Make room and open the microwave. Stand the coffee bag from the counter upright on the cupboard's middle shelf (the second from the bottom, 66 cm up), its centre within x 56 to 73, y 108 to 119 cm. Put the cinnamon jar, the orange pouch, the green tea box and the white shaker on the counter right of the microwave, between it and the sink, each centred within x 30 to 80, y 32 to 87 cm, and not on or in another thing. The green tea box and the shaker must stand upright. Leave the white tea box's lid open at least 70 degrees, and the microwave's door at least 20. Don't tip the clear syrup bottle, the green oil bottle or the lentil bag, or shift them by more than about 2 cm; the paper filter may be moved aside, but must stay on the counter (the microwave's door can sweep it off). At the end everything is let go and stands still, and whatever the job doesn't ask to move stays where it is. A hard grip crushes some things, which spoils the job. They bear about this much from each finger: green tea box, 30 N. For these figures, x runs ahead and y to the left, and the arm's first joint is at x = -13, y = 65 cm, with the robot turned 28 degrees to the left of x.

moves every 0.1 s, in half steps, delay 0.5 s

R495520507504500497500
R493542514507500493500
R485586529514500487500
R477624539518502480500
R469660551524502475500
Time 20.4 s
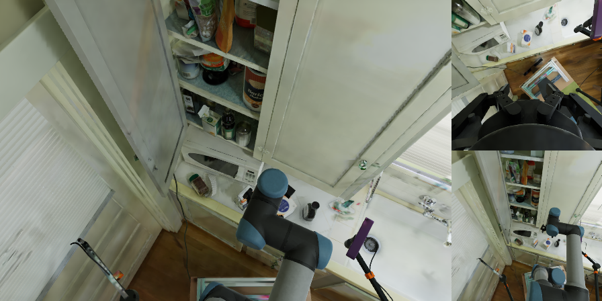C564 R526754316500600501572501431085

R465686560527502472500
R460702563529502470500
R458710565530502467500
R456714564532502467500
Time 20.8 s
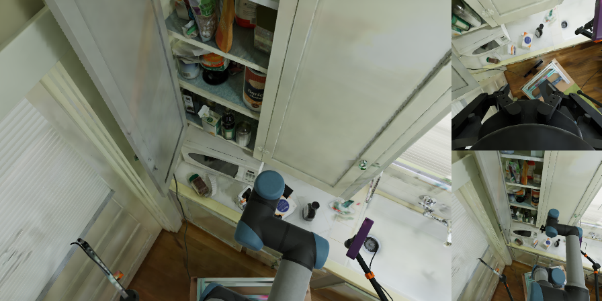C564 R524762320505600506572501431085

R455716562532502467500
R455716560532502467500
R455716560532502467500
R456716558532502467500
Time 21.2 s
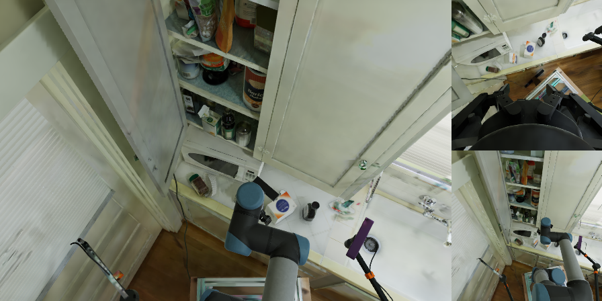C564 R521782328516597516572500430085

R456716558534502467500
R456716558534502467500
R458718555534502467500
R458718557532502467500
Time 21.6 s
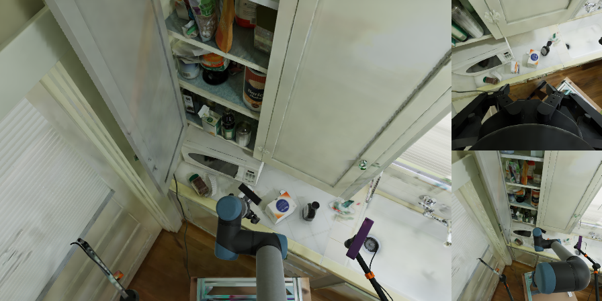C564 R516807337529591529571500430085

R459718559532502467500
R459718559532502465500
R459718559534502465500
R460706555532502467500
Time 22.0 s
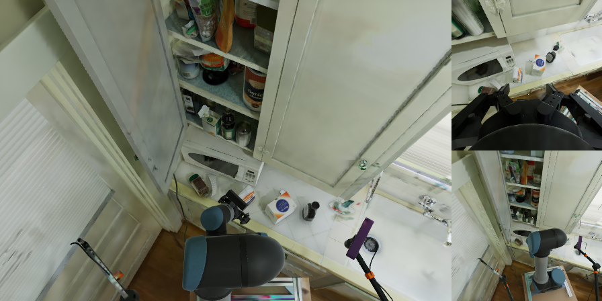C564 R511832346542581541570500429085

R463696552531502469500
R468670543526502475500
R473648538522502477500
R479614527517502482500
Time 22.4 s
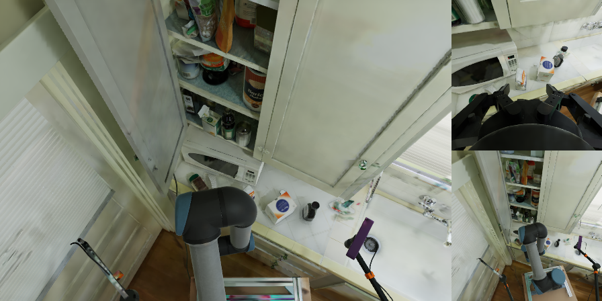C564 R507858355553568551570500428085

R484588520511500485500
R490558510508500490500
R495536505505500493500
R496522501
